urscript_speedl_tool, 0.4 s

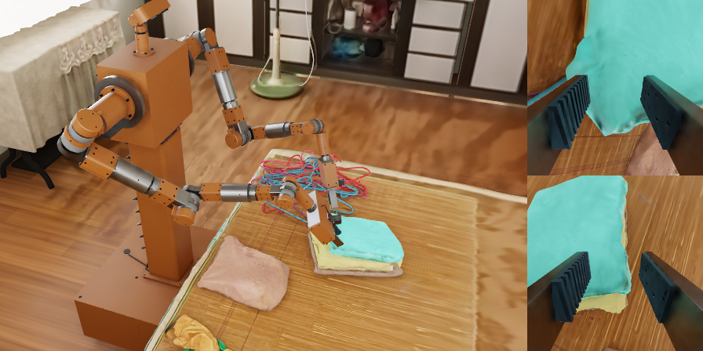R 242 1183 1370, 57 82 9, 3 9 -100, 41. L 254 1213 1598, 19 89 -42, 1 -43 -90, 42. Camera 1350, 0 56 83, 100 0 0

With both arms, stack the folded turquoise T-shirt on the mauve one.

speedl(in_tool([-0.017, 0.004, 0.078, 0.02, 0.00, 0.01]), a=5) # right
rq_move(255) # right
speedl(in_tool([-0.005, -0.013, 0.080, 0.00, 0.01, 0.00]), a=5) # left
rq_move(255) # left
